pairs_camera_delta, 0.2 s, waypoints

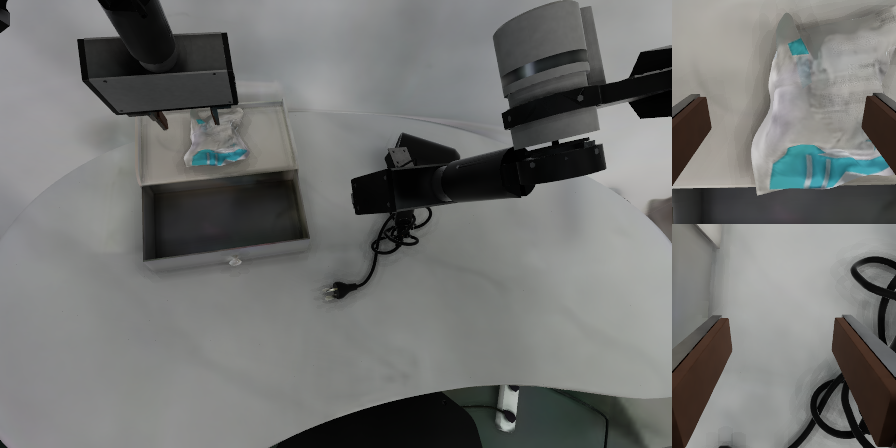R 53 -41 544, -39 1 92, 91 -14 39, 42. L -210 -150 530, -19 12 98, 97 -15 20, 65. Camera 570, 14 -45 -88

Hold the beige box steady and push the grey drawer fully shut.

R: position x=-41 y=+27 z=-17 rotation rx=+9.7 ry=-8.7 rz=-8.7 grip=-16 | L: position x=-25 y=+3 z=-4 rotation rx=-1.5 ry=-0.3 rz=-0.1 grip=-9
